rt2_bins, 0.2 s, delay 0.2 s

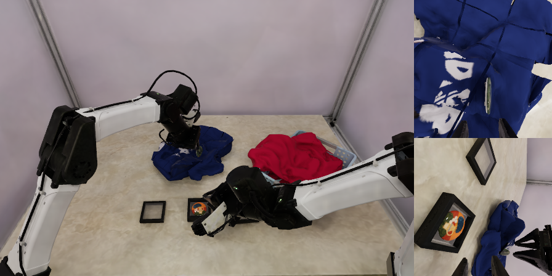R 232 8 86, 52 65 -55, 35 42 83, 22. L 445 62 94, 33 -31 -89, -37 -91 18, 27. Camera -174 15 648, 77 0 -64, 0 -100 0

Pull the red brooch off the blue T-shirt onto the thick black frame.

0 137 122 133 140 145 111 193 128 123 118 128 128 128 184
